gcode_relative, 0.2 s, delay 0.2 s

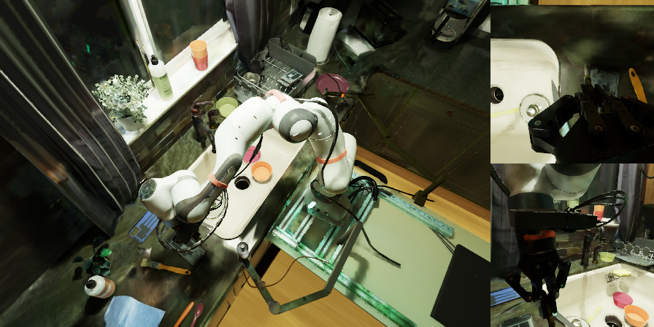R 514 -292 103, -9 30 -95, 99 8 -7, 19. Camera 652 64 1182, -41 -32 -85, -62 79 0

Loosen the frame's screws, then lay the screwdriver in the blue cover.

G91 G1 X6.9 Y-21.3 Z1.4 A-8.1 B-0.6 C-0.9 S0.0
